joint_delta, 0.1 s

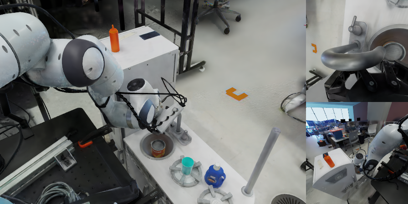R joints 34 94 -16 -67 -1 180 -63, 655 249 59, 40 -2 -92, -90 -21 -39, 45. Camera 190 -365 924, 40 62 -67, 84 -54 0

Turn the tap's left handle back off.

R492525501541500493499501
